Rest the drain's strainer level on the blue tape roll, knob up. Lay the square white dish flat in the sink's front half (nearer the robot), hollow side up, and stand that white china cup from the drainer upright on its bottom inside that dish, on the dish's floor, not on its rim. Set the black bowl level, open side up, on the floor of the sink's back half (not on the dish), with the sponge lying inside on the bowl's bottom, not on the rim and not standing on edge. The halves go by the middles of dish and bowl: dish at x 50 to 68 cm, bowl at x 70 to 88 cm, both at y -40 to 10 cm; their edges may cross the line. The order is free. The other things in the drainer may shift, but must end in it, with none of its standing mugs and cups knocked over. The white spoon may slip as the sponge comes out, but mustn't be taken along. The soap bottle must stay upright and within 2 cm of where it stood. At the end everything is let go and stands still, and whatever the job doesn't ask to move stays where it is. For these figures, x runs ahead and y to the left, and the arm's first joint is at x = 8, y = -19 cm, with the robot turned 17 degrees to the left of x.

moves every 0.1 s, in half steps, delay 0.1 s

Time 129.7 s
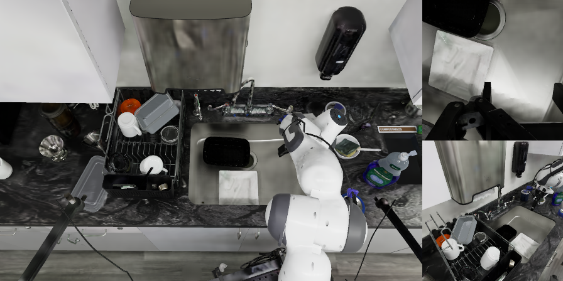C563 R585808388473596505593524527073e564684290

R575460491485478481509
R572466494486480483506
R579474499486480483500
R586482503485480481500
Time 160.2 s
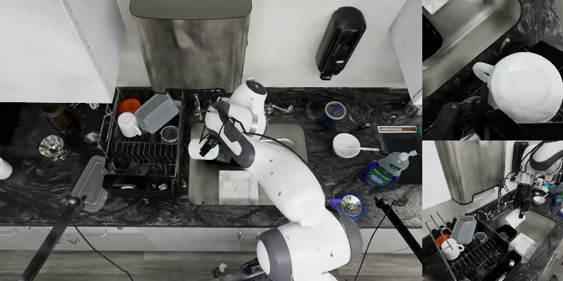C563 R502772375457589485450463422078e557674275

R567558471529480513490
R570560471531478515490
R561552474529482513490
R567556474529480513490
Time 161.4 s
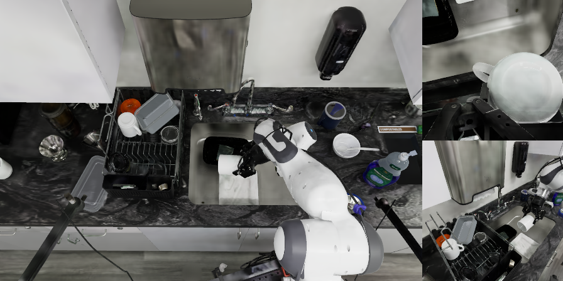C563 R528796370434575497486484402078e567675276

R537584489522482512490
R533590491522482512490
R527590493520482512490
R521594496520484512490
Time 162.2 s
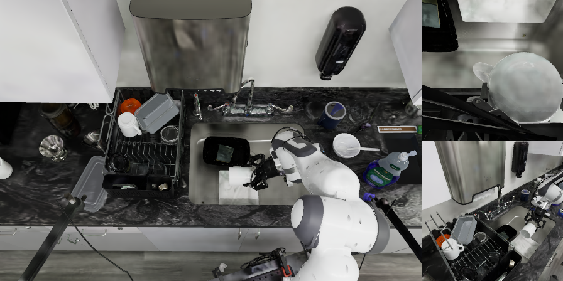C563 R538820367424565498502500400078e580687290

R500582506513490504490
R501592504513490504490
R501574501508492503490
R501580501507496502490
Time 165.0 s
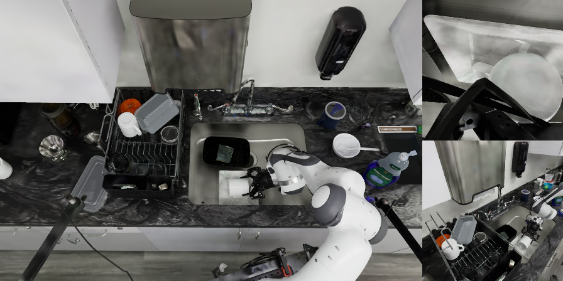C563 R539857368421562498508507401078e600719303

R502502493
R503502494
R503502494
R503500494499498499514
R503500494499498499510
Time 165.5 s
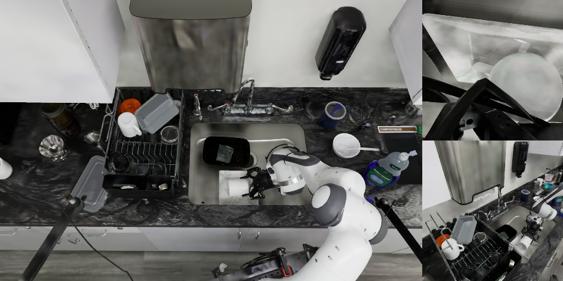C563 R538857368421562498508507401078e600719303

R503500494499498499510
R504498499e514502492
R504492504502502482500e492474494
R501486507503502466500
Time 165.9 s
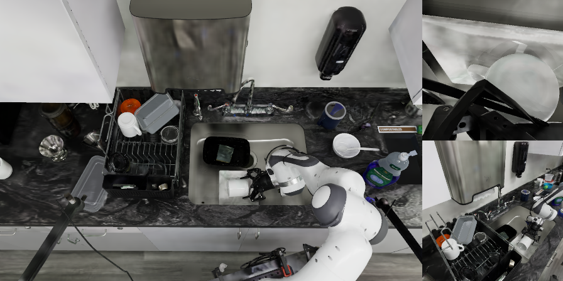C563 R539858367422563497509506401088e599718303

R493478507504502455500
R487470501502500448500
R487466498502500442500
R492466494502498439500
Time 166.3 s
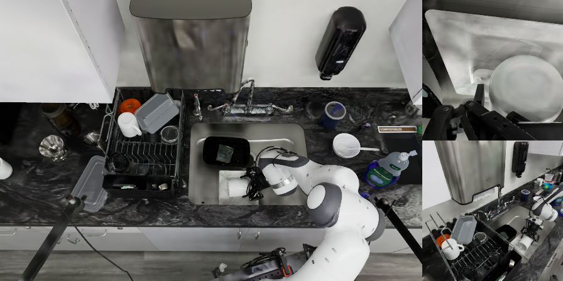C563 R538858368436577500507506400088e593712303

R500470492501500438500
R504472493501500438500
R506474494502502439500
R504476499504502441500
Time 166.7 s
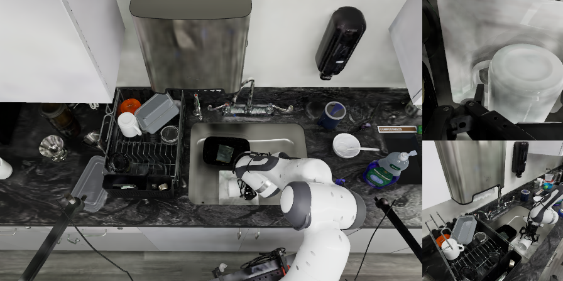C563 R537856368461592500509504401088e574702304

R501478499504502441500
R500482500504502441500
R499486501505502442500
R497490503505502442500
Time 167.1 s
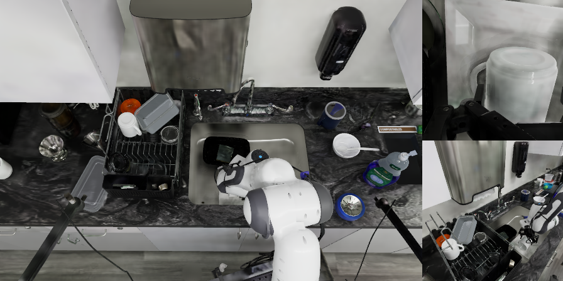C563 R537855367490599500510501401088e550697302

R499494504505502442500
R499498504504502443500
R501506504502504442500
R503510511502504442500
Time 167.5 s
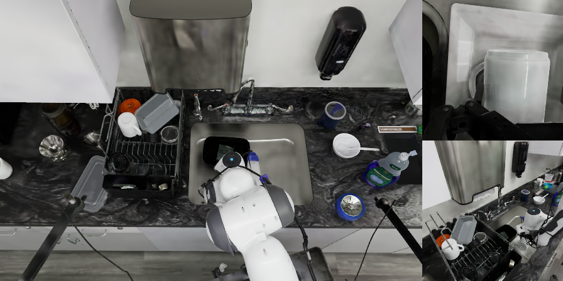C563 R536853366518598503510501400088e527698295

R501514518502502439500
R501514521502502439500
R501522521502500451500e406588474
R501530521502500462500
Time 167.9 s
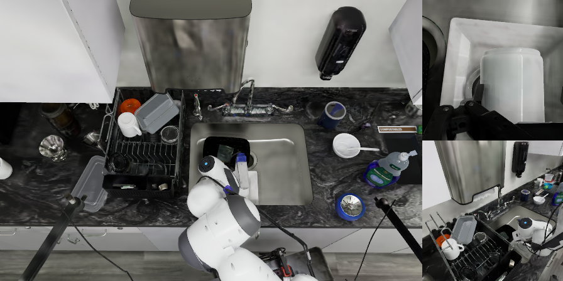C563 R536853365543590503508500400088e509705288

R504526521502500476500
R507516521500500486500
R504504521499500490500
R498496518499500493500
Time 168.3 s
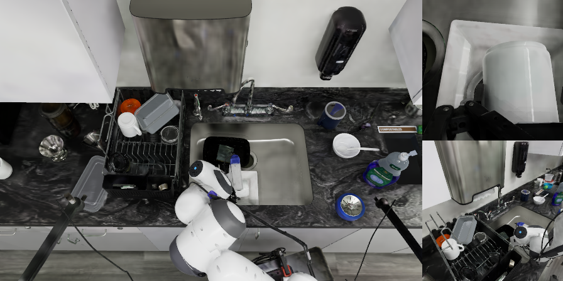C563 R537858365552585504508500400088e503713287

R494494514500500494460
R491496511499500496460
R493498510499500496460
R494500506500500497460
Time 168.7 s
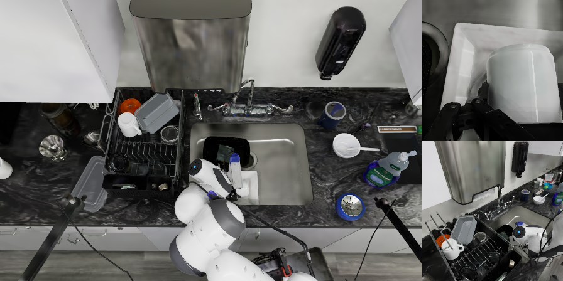C563 R537857367553584504508499400078e502713287

R496500504500500497460
R499500501501500499460
hold
hold
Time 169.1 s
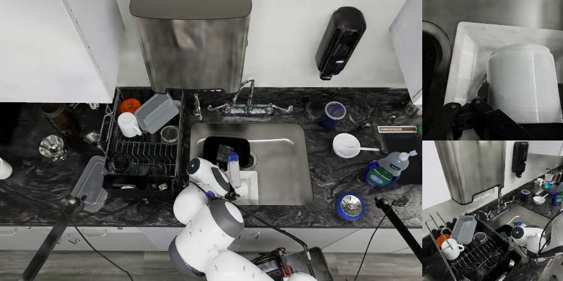C563 R536857367555584504508499400078e502714287

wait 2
R501472499
R501442499
R501442499
R497450491
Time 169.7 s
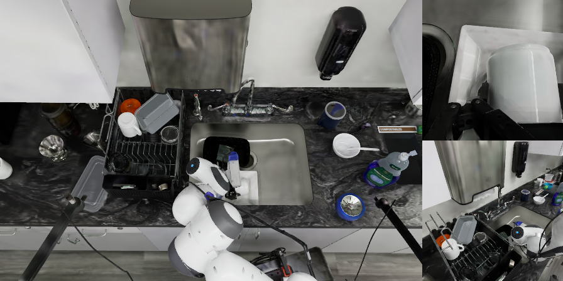C563 R537855369556583505508501400078e501714286

R496464484
R498474480496500504490
R499480482
R497486489
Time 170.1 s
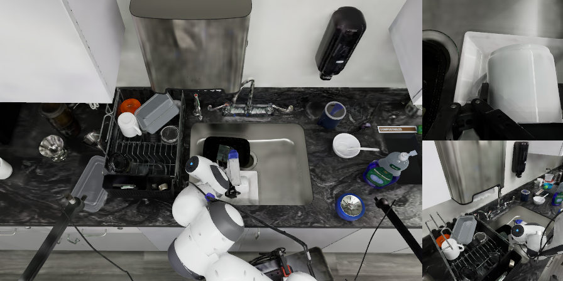C563 R537851368556583505508500400078e502711285

R497492494
R497496500
hold
R499504504
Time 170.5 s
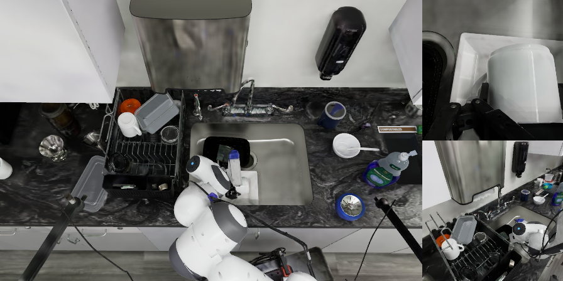C563 R536849367554584504508500400078e503708284

R499506504
R499506504
R499506504
R499506504
R499506504
R499506504
R499506504
R499506504
R500504506
R501504504
R501504504
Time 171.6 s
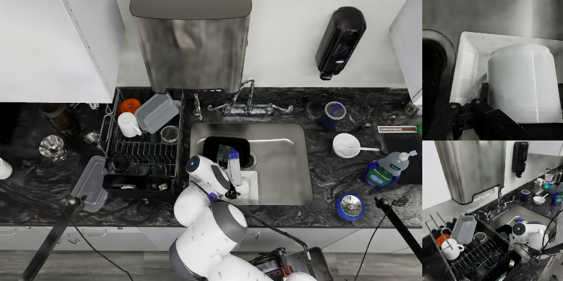C563 R536849367554584504508499400078e503708284

hold
hold
hold
hold
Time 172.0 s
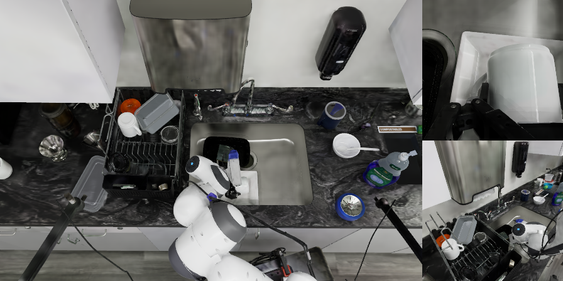C563 R537850367555584504508499400078e503709284

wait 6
R499500499498500516490
R499500499498500532490
R497498500496500548490
R500490497496500557490
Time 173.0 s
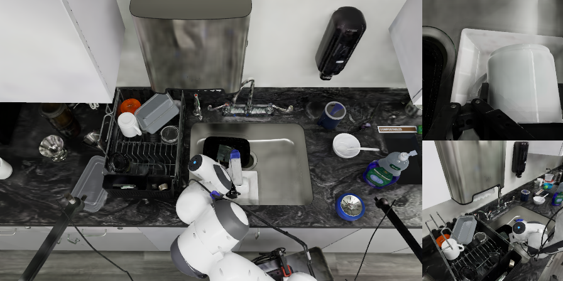C563 R536851368550587503508499400078e506708286

R502480493496500559490
R497474491498498561490
R493474487499498559490
R489474486500496558490
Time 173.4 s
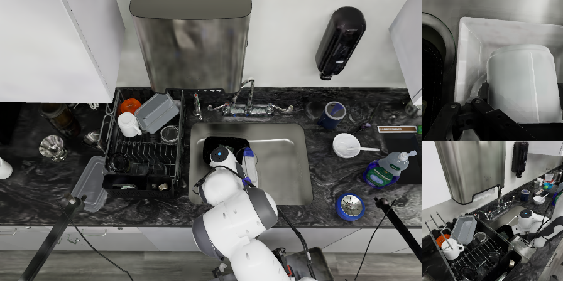C563 R537852369521598499506498400078e525700295

R492478486499496557490
R493480484500496555490
R496484487502498554490
R499488487502498554490
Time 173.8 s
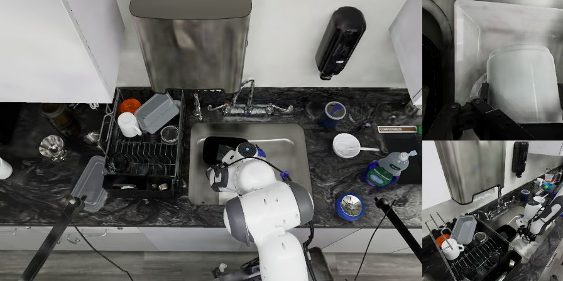C563 R536851369495600497507497400078e543696299

R499492487502498551490
R499494484499498551490
R495500483498498552490
R492506486496498554490
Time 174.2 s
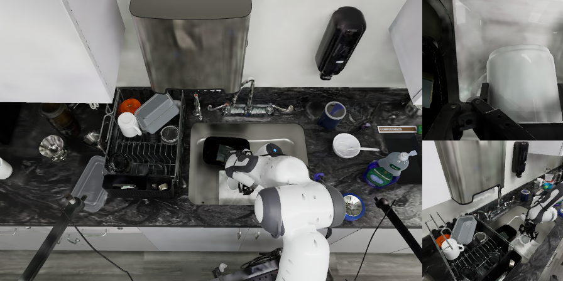C563 R537849369469595497507499400078e562695301

R489512491496498554490
R487516498496498554490
R486518500496498557490e609570517
R484520501496498557490e607580516
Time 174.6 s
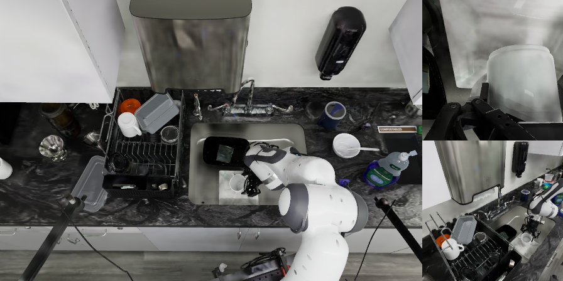C563 R538849368443582495508499400078e579701302

R483520503498500558490
R484520504496500557490
R483524503498500549490
R482526504498500541490
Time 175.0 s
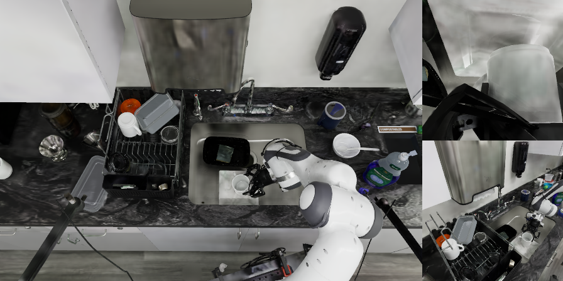C563 R539850367426567493508499400078e591709303

R479522504500500528490
R476522501498500518490
R475520500500500511490e520540506
R476520495498498507490e517534503
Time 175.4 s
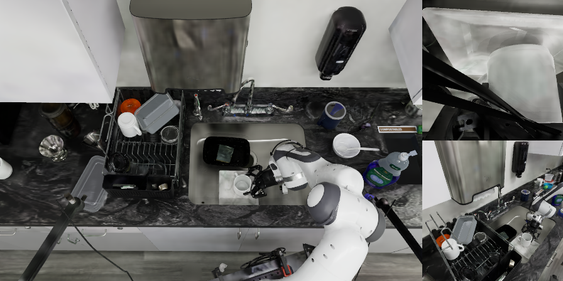C563 R539853369418557494508500400078e597718304

R482518493498498507490
R489518488
R490518487
R490514484
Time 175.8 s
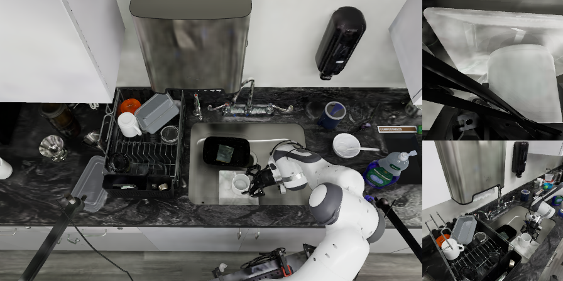C563 R538854370417555495507501400078e599720304

R489512486
R488512484
R489510486
R493508490
